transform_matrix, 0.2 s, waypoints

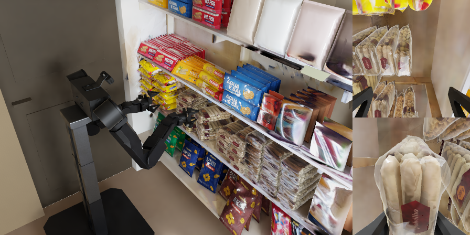R 710 -153 204, 97 -23 -2, -2 0 -100, 50. L 602 133 213, 100 -4 0, 0 -1 100, 97. Base. Camera -365 -1431 1321, 48 67 -56, 81 -58 0
right matrix: -0.234 -0.016 0.972 0.710 -0.972 0.003 -0.234 -0.153 0.000 -1.000 -0.016 0.204; gripper: 0.050
left matrix: 0.042 -0.002 0.999 0.602 0.999 -0.007 -0.042 0.133 0.007 1.000 0.001 0.213; gripper: 0.097
base: 0.000 0.000 0.000

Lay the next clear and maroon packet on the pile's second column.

right matrix: -0.188 -0.016 0.982 0.712 -0.982 0.005 -0.188 -0.180 -0.002 -1.000 -0.017 0.205; gripper: 0.044
left matrix: 0.045 -0.002 0.999 0.602 0.999 -0.007 -0.046 0.133 0.007 1.000 0.002 0.213; gripper: 0.098
base: 0.000 0.000 -0.001
